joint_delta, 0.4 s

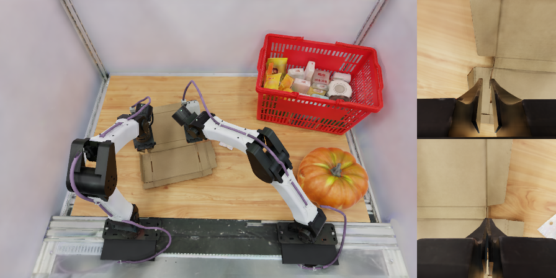R joints 52 136 114 -39 20 34, 366 102 47, 54 14 -83, 24 -97 -1, 1. L joints -6 94 56 -35 -13 -20, 308 296 49, 30 18 -94, 28 -95 -10, 13. Camera -164 17 952, 50 3 -87, 3 -100 -2

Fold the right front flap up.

R500500500500500500499 L494452507466524493499
